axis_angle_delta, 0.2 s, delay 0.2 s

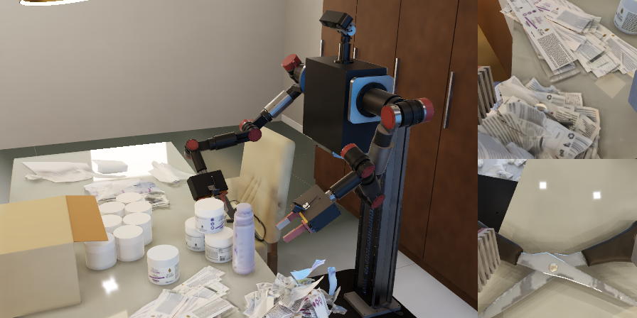R 438 -137 54, -15 66 -74, 97 23 1, 70. L 410 412 235, 81 -10 -58, -13 -99 -1, 69. Camera 985 1617 941, -32 -88 -34, -94 34 0

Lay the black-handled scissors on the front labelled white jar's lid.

right position: -0.1 -0.6 -1.5; rotation: 0.40 0.05 0.92 0.4
left position: 0.0 0.0 0.0; rotation: 0.76 -0.28 -0.59 0.1; gripper: 7.0
